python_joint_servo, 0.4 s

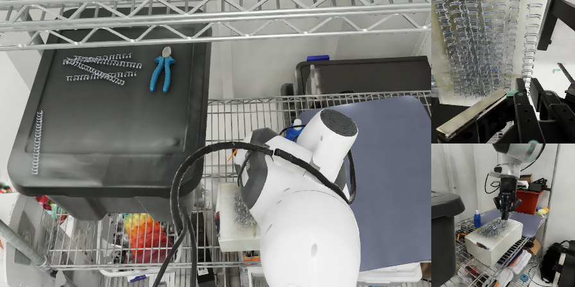R joints -15 25 4 -112 18 128 -121, 575 -64 177, -9 28 -96, -99 -14 5, 12. Camera 149 -4 1150, 54 7 -84, 4 -100 -6
arm.servo_j([-0.262, 0.434, 0.066, -1.961, 0.306, 2.234, -2.114])
arm.gripper.move(0.012)

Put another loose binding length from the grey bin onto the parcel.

arm.servo_j([-0.274, 0.534, 0.081, -1.908, 0.319, 2.303, -2.203])
arm.gripper.move(0.000)
